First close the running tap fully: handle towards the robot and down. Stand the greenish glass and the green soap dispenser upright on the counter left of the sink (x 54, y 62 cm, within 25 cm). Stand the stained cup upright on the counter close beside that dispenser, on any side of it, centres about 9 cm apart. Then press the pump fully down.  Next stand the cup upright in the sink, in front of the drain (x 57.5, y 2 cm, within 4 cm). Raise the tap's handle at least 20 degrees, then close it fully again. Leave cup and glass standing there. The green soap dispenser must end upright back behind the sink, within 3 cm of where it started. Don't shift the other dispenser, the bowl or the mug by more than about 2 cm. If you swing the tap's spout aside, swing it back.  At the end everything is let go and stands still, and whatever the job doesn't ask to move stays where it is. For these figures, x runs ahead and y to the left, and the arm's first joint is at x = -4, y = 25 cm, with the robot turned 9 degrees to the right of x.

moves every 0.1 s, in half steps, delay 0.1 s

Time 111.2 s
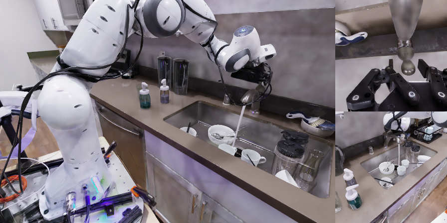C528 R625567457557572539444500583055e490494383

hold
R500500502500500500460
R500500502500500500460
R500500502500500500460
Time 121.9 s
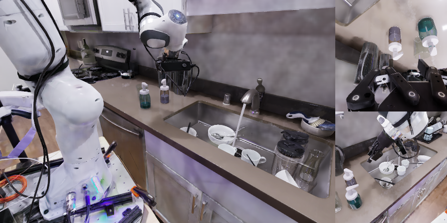C528 R497558473485573566403501477055e433460354

R415512525504464503500
R419514525503466504500
R427514526503470504500
R443510524503476504500
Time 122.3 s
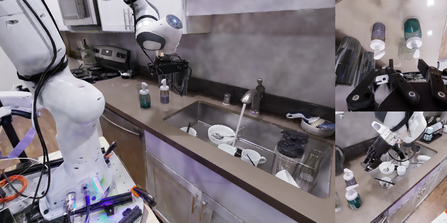C528 R483561475473573563409502459055e433460354

R453510524501480506500
R461506523501482506500
R465506523501484504500
R471502524501488504500
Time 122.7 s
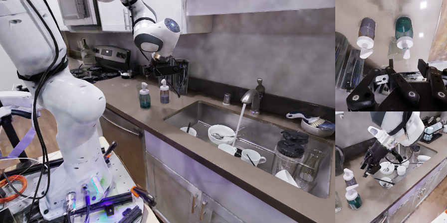C528 R478563475468573561412501452055e434460355

R475500523501490504500
R477498523501490504500
R479498521501490504500
R481498521501490506500
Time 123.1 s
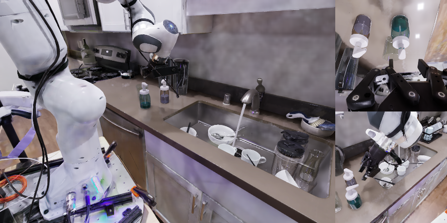C528 R474564476466573559415502448055e434460356

R483498522501492506500
R489496522501494504500
R493494521
R497492521
